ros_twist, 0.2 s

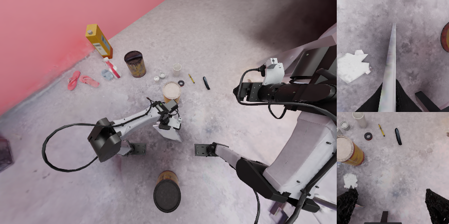R 270 -323 541, 54 -1 -84, 0 -100 1, 94. L 150 13 248, -29 -22 -93, -94 24 24, 10. Camera 64 0 907, 29 2 -96, 2 -100 -2

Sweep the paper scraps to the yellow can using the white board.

right_twist: {linear: {x: 0.000, y: 0.000, z: 0.000}, angular: {x: 0.00, y: 0.00, z: 0.00}}
right_gripper: {position: 0.094}
left_twist: {linear: {x: 0.088, y: 0.001, z: -0.002}, angular: {x: 0.00, y: 0.00, z: 0.28}}
left_gripper: {position: 0.000}
